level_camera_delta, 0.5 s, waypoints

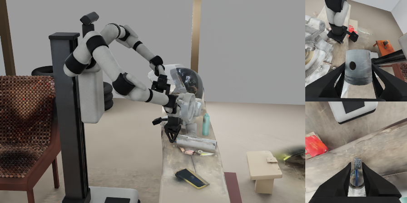R 105 830 1693, 0 100 -1, 37 1 93, 29. L 32 671 1880, -19 63 -75, -98 -20 9, 58. Camera 851, 0 34 94, 100 0 0

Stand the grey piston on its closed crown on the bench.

R490455503502501500508 L500500500500500500493
